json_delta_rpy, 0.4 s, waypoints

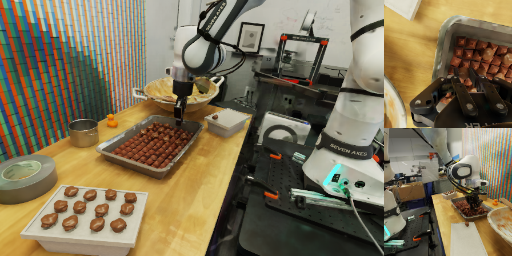R 533 -27 67, 1 0 -100, -28 96 0, 23. Camera 194 665 417, 34 -83 -44, -90 -42 11

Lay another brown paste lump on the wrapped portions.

{"arm": {"position": {"x": 7.2, "y": -1.2, "z": -26.7}, "rotation": {"roll": 0.3, "pitch": 0.4, "yaw": 0.3}, "grip": 0.27}}
